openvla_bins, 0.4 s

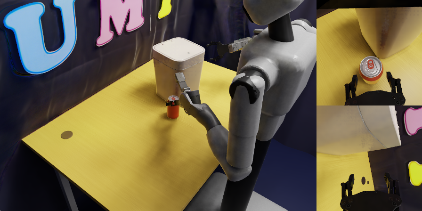R 292 -300 1557, -93 19 33, -27 -93 -24, 72. L 86 -16 1374, -22 1 97, 96 -18 22, 71. Camera 956, 0 -78 -62

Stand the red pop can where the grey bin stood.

128 128 128 128 128 128 255 123 128 153 128 128 127 177
